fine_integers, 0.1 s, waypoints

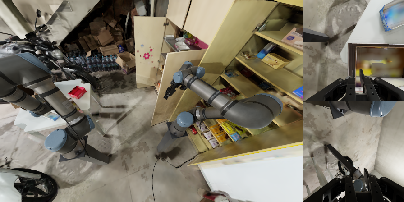R 181 -309 475, -49 61 -62, -74 8 66, 30. L 428 588 98, 0 0 -100, 78 63 0, 14. Camera -274 -24 1078, 57 -21 -79, -21 -97 11
18091,-30852,47517,16070,-22757,-13451,3012,42812,58822,9827,-13509,-28349,-61,1420

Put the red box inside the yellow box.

18147,-30913,47565,16126,-22677,-13504,2993,42785,58852,10205,-13694,-28319,87,1393
